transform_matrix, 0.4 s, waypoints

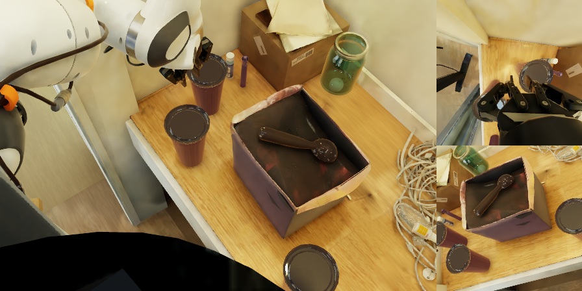R 530 436 176, 5 13 -99, 90 42 10, 38. Camera 428 -200 958, 13 48 -87, 96 -27 0
matrix: -0.430 0.901 0.053 0.530 0.898 0.420 0.130 0.436 0.095 0.103 -0.990 0.176; gripper: 0.038

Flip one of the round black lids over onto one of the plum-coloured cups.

matrix: -0.420 0.906 0.047 0.533 0.902 0.412 0.131 0.441 0.099 0.097 -0.990 0.169
